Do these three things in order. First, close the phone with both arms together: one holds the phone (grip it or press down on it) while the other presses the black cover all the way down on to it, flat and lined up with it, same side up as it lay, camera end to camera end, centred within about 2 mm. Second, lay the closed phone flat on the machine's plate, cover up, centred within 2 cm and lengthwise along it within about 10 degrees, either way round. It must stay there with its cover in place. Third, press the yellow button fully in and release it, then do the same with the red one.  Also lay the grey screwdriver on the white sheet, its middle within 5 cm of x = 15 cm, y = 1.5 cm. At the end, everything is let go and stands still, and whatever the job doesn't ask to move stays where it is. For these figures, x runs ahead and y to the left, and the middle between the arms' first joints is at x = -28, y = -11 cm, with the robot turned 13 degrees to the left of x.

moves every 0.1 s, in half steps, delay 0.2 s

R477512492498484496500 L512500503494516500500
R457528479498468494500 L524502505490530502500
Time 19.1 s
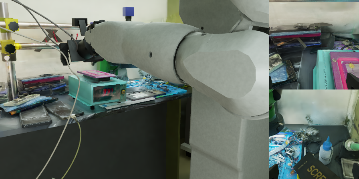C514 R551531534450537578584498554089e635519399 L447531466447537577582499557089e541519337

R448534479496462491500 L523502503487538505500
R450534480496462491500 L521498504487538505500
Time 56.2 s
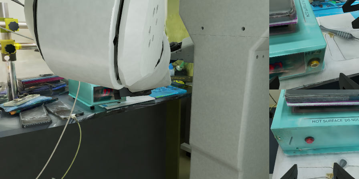C514 R494554488421543457451498587043e638516476 L489558458465543584592500538071e494503309

hold
hold
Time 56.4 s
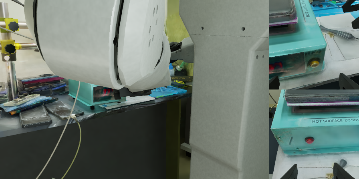C514 R494554488421543457451498587043e638516476 L489558458465543584592500538071e494503309

hold
hold
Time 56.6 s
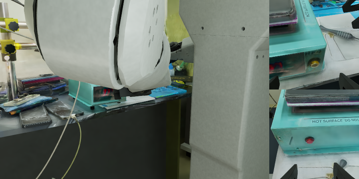C514 R494554488421543457451498587043e638516476 L489558458465543584592500538071e494503309

hold
hold
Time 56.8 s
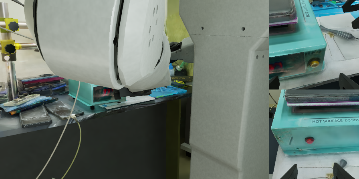C514 R494554488421543457451498587043e638516476 L489558458465543584592500538071e494503309

hold
hold
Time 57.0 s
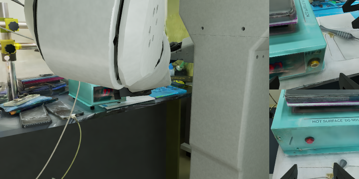C514 R494554488421543457451498587043e638516476 L489558458465543584592500538071e494503309

hold
hold
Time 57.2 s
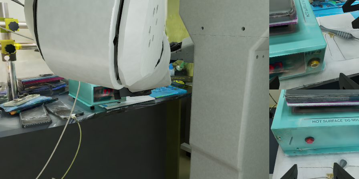C514 R494554488421543457451498587043e638516476 L489558458465543584592500538071e494503309

done
